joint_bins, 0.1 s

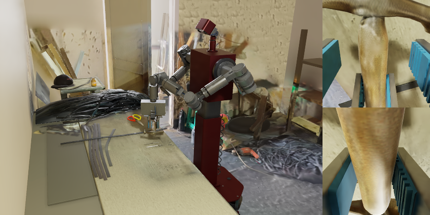R joints 149 -106 30 70 45 -85 0, 398 21 77, 16 38 -91, -93 37 -1, 24. L joints -144 -104 152 -67 -45 100 -134, 418 73 106, -3 -9 -100, 93 -38 1, 53. Camera 952 1677 842, -32 -88 -34, -94 34 0

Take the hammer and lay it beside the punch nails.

130 128 130 130 129 125 129 0 130 127 123 128 133 131 130 178
